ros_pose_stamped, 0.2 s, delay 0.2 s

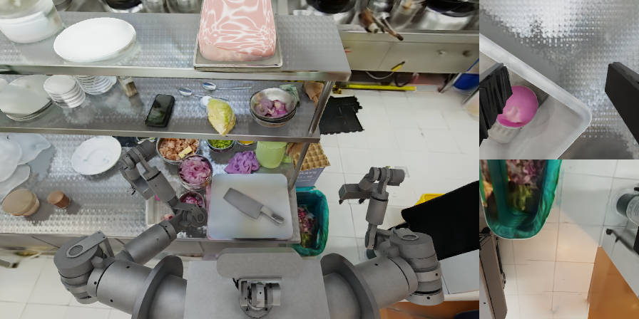R 415 -545 -23, 1 -5 -100, 1 -100 5, 96. L 418 496 101, 4 14 -99, 66 74 13, 60. Camera -102 37 1184, 55 -1 -84, -1 -100 0
right_pose: {position: {x: 0.4153, y: -0.5455, z: -0.0227}, orientation: {x: 1.000, y: 0.003, z: 0.006, w: 0.023}}
right_gripper: {position: 0.0959}
left_pose: {position: {x: 0.4178, y: 0.4964, z: 0.1013}, orientation: {x: -0.354, y: -0.932, z: -0.073, w: 0.009}}
left_gripper: {position: 0.0596}

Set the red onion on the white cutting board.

left_pose: {position: {x: 0.4228, y: 0.4735, z: 0.1031}, orientation: {x: -0.156, y: -0.985, z: -0.074, w: 0.016}}
left_gripper: {position: 0.0586}
